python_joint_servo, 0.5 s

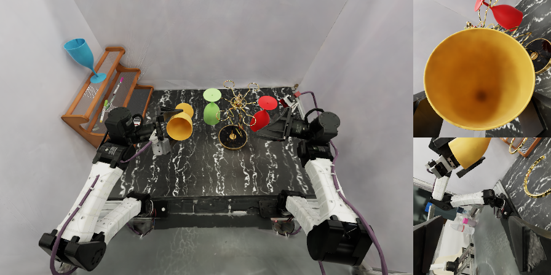R joints -8 53 40 24 -82 72, 197 -156 341, 26 96 2, 47 -11 -87, 88. L joints -14 51 53 -14 61 67, 233 109 352, 26 -96 -11, -54 -5 -84, 79. Camera -126 8 851, 51 2 -86, 0 -100 -3
right.servo_j([-0.136, 0.924, 0.694, 0.412, -1.431, 1.255])
right.gripper.move(0.088)
left.servo_j([-0.236, 0.887, 0.932, -0.253, 1.058, 1.167])
left.gripper.move(0.079)

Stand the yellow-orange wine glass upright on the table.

right.servo_j([-0.349, 0.919, 0.492, 0.697, -1.490, 0.989])
left.servo_j([-0.193, 0.847, 0.760, -0.354, 1.114, 0.981])
left.gripper.move(0.057)
